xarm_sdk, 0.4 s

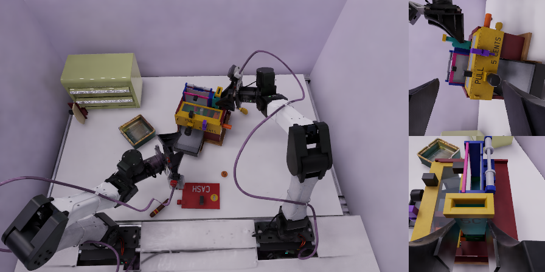R 462 -95 190, 30 93 -23, 95 -30 2, 34. L 265 52 189, 47 -88 -9, -30 -6 -95, 86. Camera -156 -6 958, 51 -3 -86, -4 -100 1
right.set_servo_cartesian([462.4, -94.9, 190.0, 174.9, -76.4, 77.5])
right.set_gripper_position(333)
left.set_servo_cartesian([264.7, 52.3, 189.0, -95.7, -17.0, -150.3])
left.set_gripper_position(844)

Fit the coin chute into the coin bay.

right.set_servo_cartesian([461.5, -93.8, 190.2, 175.7, -75.3, 75.8])
right.set_gripper_position(517)
left.set_servo_cartesian([264.7, 52.1, 189.3, -95.6, -17.0, -150.4])
left.set_gripper_position(850)
